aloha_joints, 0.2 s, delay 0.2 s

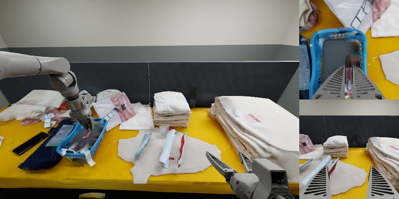R joints -127 4 8 -164 5 -17 5, 352 -267 215, 94 -2 -34, -2 -100 0, 119. L joints -60 47 130 -62 -118 66 3, 598 398 136, 16 -1 -99, -9 -100 -1, 19. Base. Camera 45 26 652, 87 0 -50, 0 -100 -1
[-1.039, 0.817, 2.275, -1.075, -2.053, 1.143, 0.056, 0.16, -2.217, 0.074, 0.146, -2.867, 0.094, -0.298, 0.092, 0.99, 0.000, 0.000, 0.000]

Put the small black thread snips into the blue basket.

[-0.916, 0.797, 2.274, -1.019, -2.155, 1.050, 0.143, 0.10, -2.217, 0.074, 0.146, -2.867, 0.094, -0.298, 0.092, 0.99, 0.000, 0.000, 0.000]
